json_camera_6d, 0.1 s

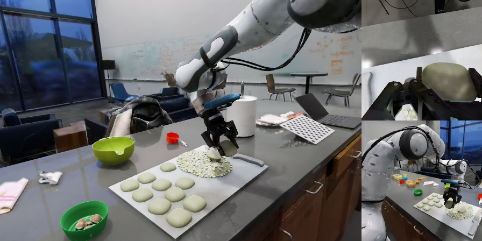R 175 108 772, 43 88 -19, -83 30 -47, 65. Camera 429, -4 -97 -26
{"arm": {"position": [0.175, 0.108, 0.772], "rotation": [0.362, -0.360, -0.860, -0.827, 0.302, -0.474], "gripper": 0.065}}

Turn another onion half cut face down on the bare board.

{"arm": {"position": [0.169, 0.113, 0.773], "rotation": [0.302, -0.255, -0.919, -0.861, 0.341, -0.377], "gripper": 0.048}}
